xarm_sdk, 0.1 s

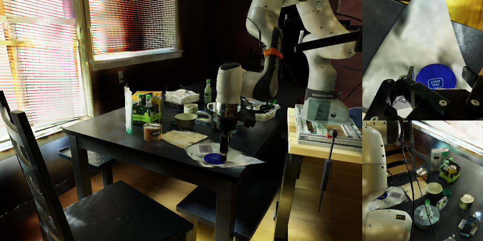R 351 417 23, 0 0 -100, -10 100 0, 88. Camera 200 1341 478, 32 -89 -32, -94 -34 0
arm.set_servo_cartesian([351.5, 417.5, 22.7, -180.0, -0.2, -174.4])
arm.set_gripper_position(847)

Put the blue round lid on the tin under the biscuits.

arm.set_servo_cartesian([352.8, 418.2, 11.1, -180.1, -0.2, -174.4])
arm.set_gripper_position(849)
